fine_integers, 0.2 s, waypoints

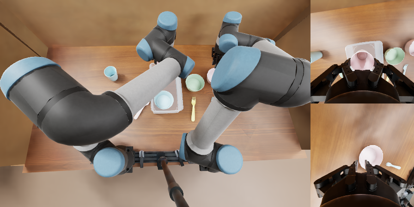R 548 -329 95, -23 -6 -97, -94 -24 24, 24. L 507 1 182, 0 1 -100, -14 -99 -1, 73. Camera 40 55 918, 30 0 -95, -2 -100 0
54810,-32877,9489,23282,-18023,-2213,2391,50723,63,18160,-31289,2135,42,7260

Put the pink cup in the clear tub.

54789,-32872,8826,23284,-18019,-2213,2373,50746,130,17369,-31291,2134,50,3264
